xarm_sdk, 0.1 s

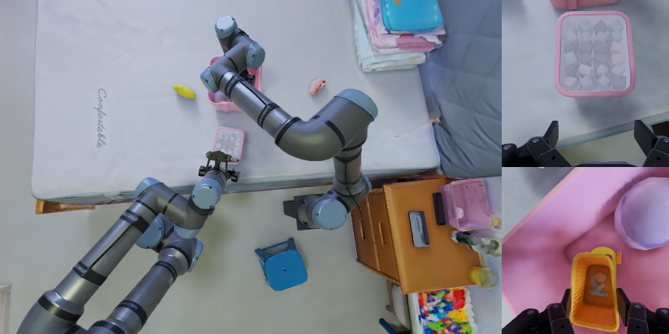R 603 -64 106, -17 -20 -96, 64 72 -26, 55. L 215 60 171, 34 -9 -93, -25 -97 0, 88. Camera 90 -6 1091, 13 -5 -99, -9 -100 4
right.set_servo_cartesian([602.9, -64.3, 105.8, -164.7, 0.4, 138.6])
right.set_gripper_position(534)
left.set_servo_cartesian([214.9, 59.5, 171.0, -179.9, -20.8, -14.5])
left.set_gripper_position(850)

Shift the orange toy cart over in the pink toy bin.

right.set_servo_cartesian([595.1, -60.1, 103.6, -164.7, -0.1, 122.6])
right.set_gripper_position(147)
left.set_servo_cartesian([215.0, 59.5, 171.0, -180.0, -20.8, -14.4])
